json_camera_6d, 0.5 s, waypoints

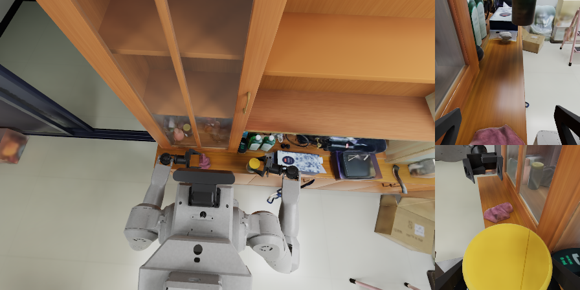R 219 114 1102, -90 -17 40, 31 -90 31, 68. L -113 100 1188, 96 8 25, 1 94 -34, 89. Camera 1274, 0 -34 -94
{"right": {"position": [0.219, 0.114, 1.102], "rotation": [-0.304, -0.404, -0.863, 0.312, -0.898, 0.311], "gripper": 0.068}, "left": {"position": [-0.113, 0.100, 1.188], "rotation": [0.263, -0.336, -0.905, 0.014, 0.939, -0.344], "gripper": 0.089}}

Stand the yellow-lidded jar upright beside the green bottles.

{"right": {"position": [0.360, 0.120, 1.102], "rotation": [-0.287, -0.445, -0.849, 0.396, -0.862, 0.317], "gripper": 0.027}, "left": {"position": [-0.112, 0.101, 1.189], "rotation": [0.264, -0.332, -0.906, 0.013, 0.940, -0.341], "gripper": 0.090}}
